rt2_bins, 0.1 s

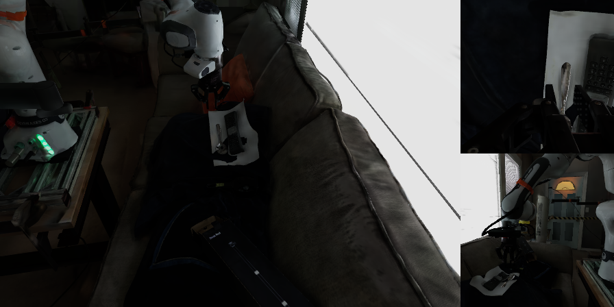R 539 59 487, 1 19 -98, 100 -2 0, 26. Camera 467 -829 1016, 12 75 -65, 99 -16 0

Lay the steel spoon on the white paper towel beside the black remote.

1 128 128 128 128 128 128 182
